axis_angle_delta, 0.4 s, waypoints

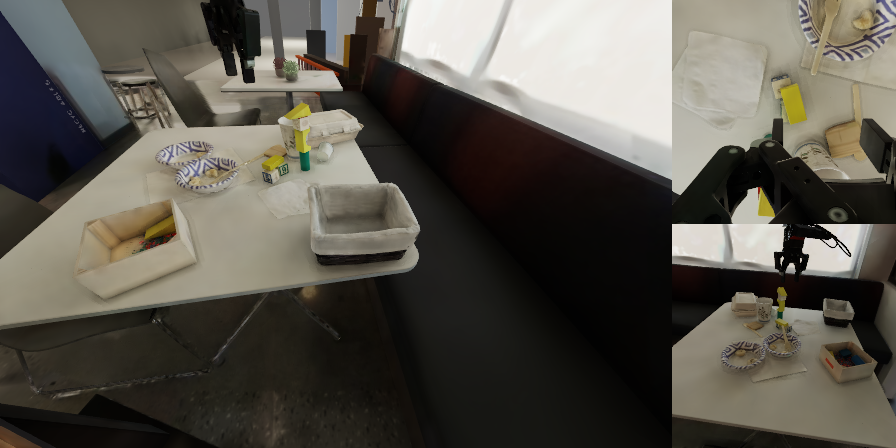R 630 -168 242, -1 6 -100, 44 90 6, 60. Camera 191 -487 329, 70 18 -69, 27 -96 3

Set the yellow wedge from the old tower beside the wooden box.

position: 8.7 -8.4 -4.0; rotation: -0.37 -0.01 -0.93 9.1; gripper: 6.0
